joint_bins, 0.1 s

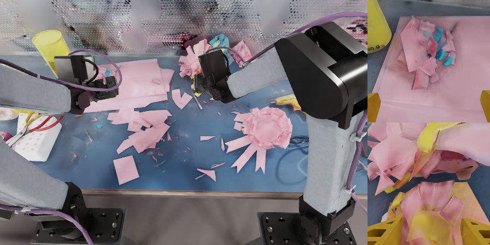R joints 30 119 64 16 20 16, 473 -57 40, 81 8 -59, 9 -100 0, 48. L joints 4 90 35 21 -7 -6, 403 318 78, 81 18 -57, 22 -97 2, 92. Camera -85 11 546, 59 2 -81, 2 -100 -1

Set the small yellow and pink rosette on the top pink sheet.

130 119 122 125 128 128 124 128 128 128 128 128 128 255
